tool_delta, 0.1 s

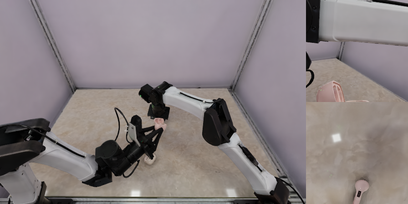R 23 618 561, 5 94 34, 97 3 -23, 25. L 9 446 350, 72 -16 67, 62 -28 -73, 20. Camera 674, -1 67 75, 100 2 0

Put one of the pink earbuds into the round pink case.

R497506505496500500500 L504501499499501500480
